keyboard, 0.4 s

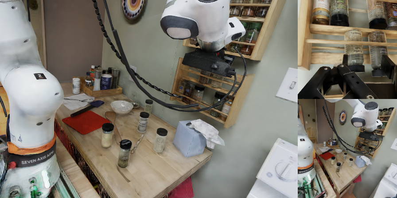R 280 90 674, 47 58 66, -80 -3 59, 59. Camera 510, 6 36 93, 99 -17 0

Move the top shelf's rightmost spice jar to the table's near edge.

-
